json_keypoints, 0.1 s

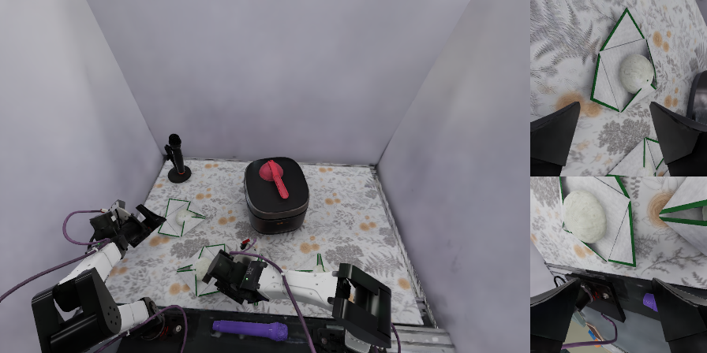R 121 115 79, 32 45 -83, -26 -80 -54, 91. L 307 408 89, 80 0 -59, 41 -72 56, 92. Camera -72 -45 850, 66 4 -75, 7 -100 1
{"right": {"points": [82.6, 60.9, 179.2, 135.4, 159.8, 109.0, 106.2, 70.3, 49.3]}, "left": {"points": [210.1, 407.6, 160.2, 329.6, 367.4, 120.0, 283.5, 447.6, 57.6]}}

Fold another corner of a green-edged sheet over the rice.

{"right": {"points": [83.0, 64.7, 182.2, 134.3, 166.6, 115.1, 104.9, 78.6, 52.4]}, "left": {"points": [209.4, 408.2, 159.6, 329.0, 368.4, 119.0, 282.0, 448.6, 56.5]}}
